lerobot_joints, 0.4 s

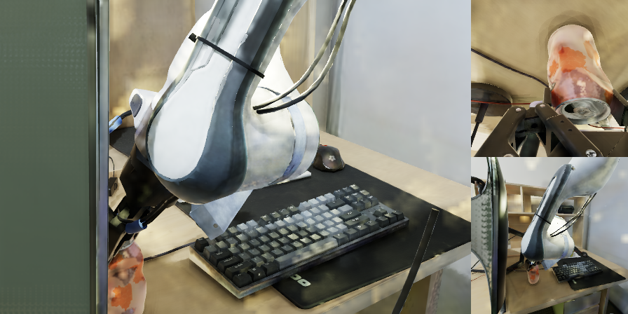R joints 46 24 5 -135 31 192 -25, 440 433 101, 38 33 -86, -66 75 -1, 65. Camera -197 609 484, 81 -45 -37, -48 -87 0
{"j1.pos": 46.4, "j2.pos": 24.4, "j3.pos": 4.7, "j4.pos": -135.1, "j5.pos": 31.3, "j6.pos": 192.0, "j7.pos": -25.3, "grip.pos": 73}

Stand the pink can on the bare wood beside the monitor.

{"j1.pos": 45.4, "j2.pos": 23.8, "j3.pos": 5.5, "j4.pos": -135.7, "j5.pos": 30.9, "j6.pos": 191.8, "j7.pos": -25.4, "grip.pos": 93}
